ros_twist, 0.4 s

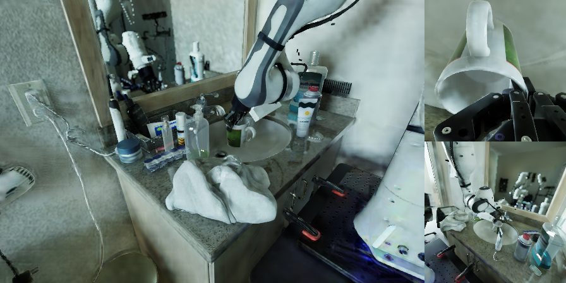R 534 -48 27, 42 -4 -91, 1 100 -4, 9. Camera 65 528 396, 61 -62 -50, -72 -69 -2

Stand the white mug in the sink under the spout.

twist: {linear: {x: 0.065, y: 0.013, z: -0.094}, angular: {x: 0.02, y: -0.01, z: -0.01}}
gripper: {position: 0.000}
